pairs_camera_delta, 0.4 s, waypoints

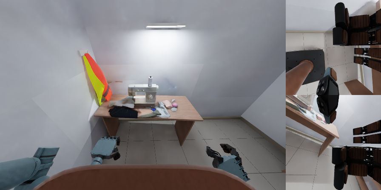R 426 323 473, 0 7 100, -100 -4 1, 70, tips -75 -65 114, -91 -147 119, -68 -159 116, -14 -82 62, 5 -92 53. L -184 378 535, 5 92 40, -32 -36 88, 70, tips -74 69 111, -87 150 115, -64 163 113, -12 82 61, 8 92 54. Base. Camera 711, -1 -84 -55

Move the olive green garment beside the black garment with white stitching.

R: position x=+0 y=+0 z=+0 grip=+2 thumb thumb_x=+0 thumb_y=+0 thumb_z=+0 index index_x=+0 index_y=+0 index_z=+0 middle middle_x=+0 middle_y=+0 middle_z=+0 | L: position x=+0 y=+0 z=+0 grip=+3 thumb thumb_x=-1 thumb_y=+1 thumb_z=+0 index index_x=+0 index_y=+0 index_z=+0 middle middle_x=+0 middle_y=-1 middle_z=+0 ring ring_x=+0 ring_y=+0 ring_z=+0 little little_x=+0 little_y=+0 little_z=+0 | base forward=+20 left=-2 turn_left=-0.7
